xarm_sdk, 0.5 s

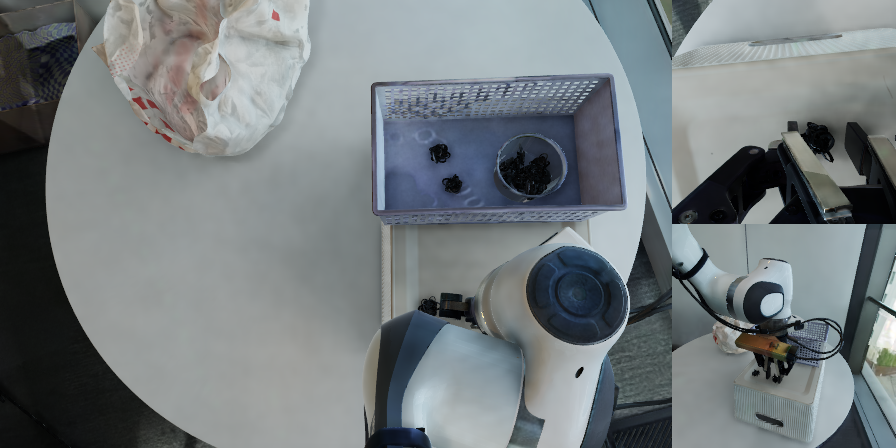R 475 -151 174, 0 0 -100, 13 99 0, 40. Camera 447 -10 933, 19 6 -98, -2 -100 -7
arm.set_servo_cartesian([475.1, -150.9, 174.0, -179.7, 0.0, 172.4])
arm.set_gripper_position(382)

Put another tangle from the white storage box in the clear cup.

arm.set_servo_cartesian([479.4, -154.5, 170.9, -179.8, -0.1, 172.3])
